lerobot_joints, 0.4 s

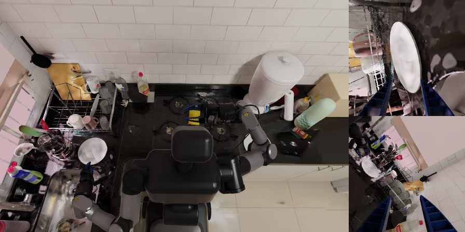R joints -36 -59 -8 -126 50 -61 -2, 278 -28 422, -2 99 -11, 52 10 85, 46. L joints 46 12 57 -100 -67 -56 81, 107 560 42, 87 15 -47, -46 -8 -88, 45. Camera -197 49 1271, 48 -2 -88, 0 -100 2
{"right_j1.pos": -35.6, "right_j2.pos": -58.8, "right_j3.pos": -7.8, "right_j4.pos": -126.3, "right_j5.pos": 49.7, "right_j6.pos": -60.8, "right_j7.pos": -1.5, "right_grip.pos": 45, "left_j1.pos": 46.4, "left_j2.pos": 11.7, "left_j3.pos": 57.3, "left_j4.pos": -100.2, "left_j5.pos": -66.7, "left_j6.pos": -56.2, "left_j7.pos": 81.2, "left_grip.pos": 44}

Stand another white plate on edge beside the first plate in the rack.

{"right_j1.pos": -35.6, "right_j2.pos": -58.8, "right_j3.pos": -7.8, "right_j4.pos": -126.3, "right_j5.pos": 49.7, "right_j6.pos": -60.8, "right_j7.pos": -1.5, "right_grip.pos": 45, "left_j1.pos": 43.1, "left_j2.pos": 12.2, "left_j3.pos": 55.1, "left_j4.pos": -96.9, "left_j5.pos": -68.4, "left_j6.pos": -54.5, "left_j7.pos": 83.1, "left_grip.pos": 45}
